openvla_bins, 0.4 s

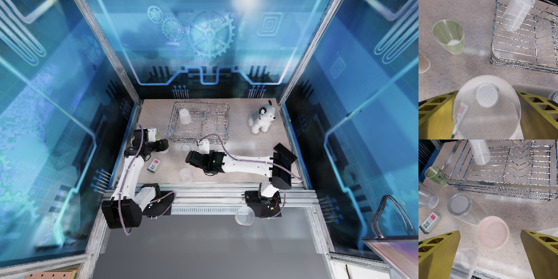R -49 80 856, -25 -22 94, 97 -9 24, 81. L -289 29 911, 15 -12 98, 98 -14 -17, 71. Camera 953, 0 -51 -86

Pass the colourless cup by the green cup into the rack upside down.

122 106 116 127 69 178 254 151 107 104 135 198 79 83
